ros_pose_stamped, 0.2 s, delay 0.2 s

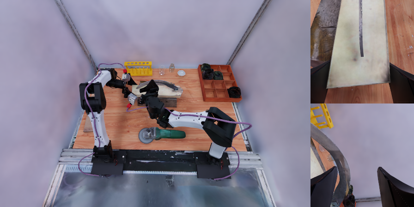R 349 60 267, 94 35 2, 6 -21 98, 65. L 425 171 117, -1 -96 -29, -100 1 0, 85. Camera -116 13 857, 51 2 -86, 2 -100 -2
right_pose: {position: {x: 0.3487, y: 0.0598, z: 0.2666}, orientation: {x: 0.460, y: 0.530, z: 0.627, w: 0.339}}
right_gripper: {position: 0.0647}
left_pose: {position: {x: 0.4247, y: 0.1714, z: 0.1174}, orientation: {x: 0.566, y: -0.571, z: 0.419, w: 0.421}}
left_gripper: {position: 0.0846}

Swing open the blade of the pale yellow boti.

right_pose: {position: {x: 0.3595, y: 0.0474, z: 0.2290}, orientation: {x: 0.467, y: 0.552, z: 0.577, w: 0.379}}
right_gripper: {position: 0.0638}
left_pose: {position: {x: 0.4247, y: 0.1722, z: 0.1145}, orientation: {x: 0.568, y: -0.573, z: 0.416, w: 0.418}}
left_gripper: {position: 0.0435}
